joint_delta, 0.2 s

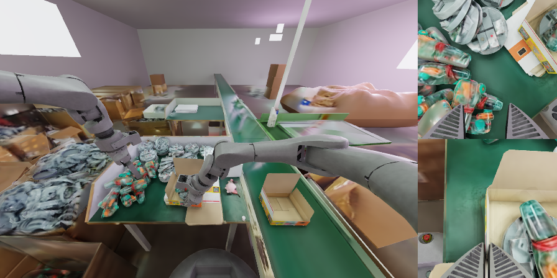R joints 22 -25 -94 -111 72 -60 -7, 390 148 42, 11 43 -90, 99 -9 8, 5. L joints -96 67 156 -108 -76 64 -26, 458 392 191, 11 -5 -99, -63 -77 -3, 58. Base. Camera 48 25 653, 84 0 -54, 0 -100 0

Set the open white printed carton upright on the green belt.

R511497521485533478489498 L500500500500500500500502 B500500500
